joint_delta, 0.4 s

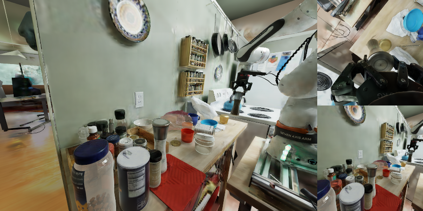R joints -18 -25 -28 -145 -7 121 10, 291 -289 248, 4 6 -100, 77 64 7, 67. Camera 51 766 333, 73 -65 -21, -66 -75 2

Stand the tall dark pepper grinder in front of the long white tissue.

R493671417567530598422460
